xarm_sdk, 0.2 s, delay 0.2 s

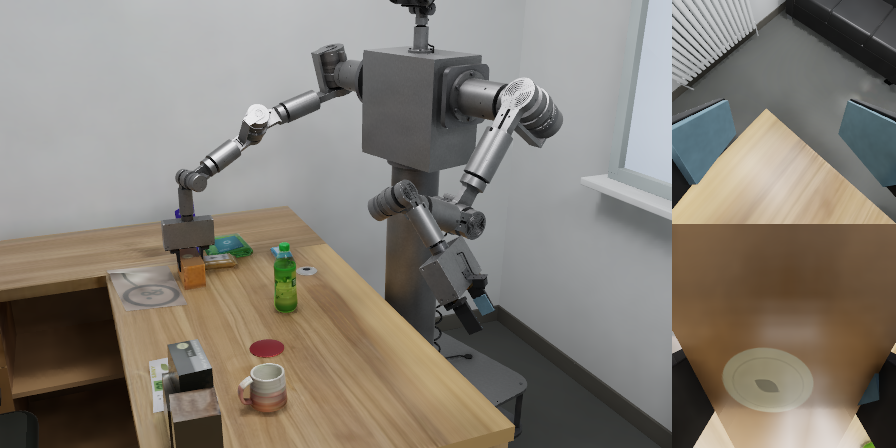R 518 -459 49, 0 0 -100, -96 29 -1, 57. L 393 593 270, -24 53 -81, 90 44 2, 82. Base. Camera 1351 1396 908, -57 -75 -34, -80 60 0
right.set_servo_cartesian([517.7, -459.1, 48.9, -179.7, -0.1, -106.6])
right.set_gripper_position(594)
left.set_servo_cartesian([393.3, 593.4, 270.4, 178.6, -35.6, 116.9])
left.set_gripper_position(850)
base.move(0.0, 0.0, 0.0)

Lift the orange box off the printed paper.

right.set_servo_cartesian([517.1, -466.9, 99.5, -180.0, -0.8, -106.9])
right.set_gripper_position(531)
left.set_servo_cartesian([393.2, 595.5, 275.6, 178.4, -36.0, 117.0])
